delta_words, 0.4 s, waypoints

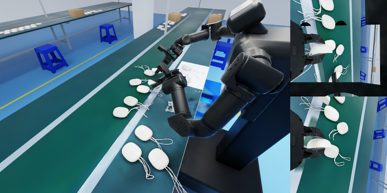R 104 619 1033, -53 84 13, 24 0 97, 45. L 65 598 804, -55 68 48, 60 -8 80, 44. Camera 696, 0 67 74, 100 0 0

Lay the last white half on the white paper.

R right 55 down 1 away 36 cw 1 close 45 L right 63 up 1 away 22 cw 11 tipleft 1 close 44
